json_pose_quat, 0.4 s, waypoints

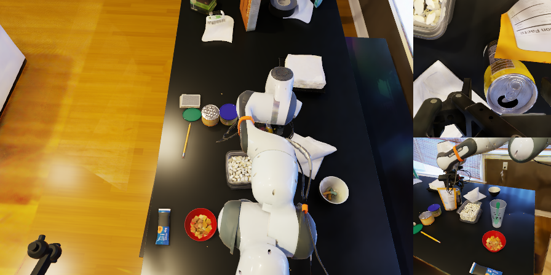R 806 45 130, 4 -9 -100, 83 56 -2, 81. Camera 183 132 1138, 44 13 -89, 29 -96 0
{"arm": {"position": [0.806, 0.045, 0.130], "rotation": [0.038, 0.470, 0.881, -0.030], "gripper": 0.081}}

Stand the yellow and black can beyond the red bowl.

{"arm": {"position": [0.809, 0.046, 0.126], "rotation": [0.038, 0.463, 0.885, -0.021], "gripper": 0.082}}
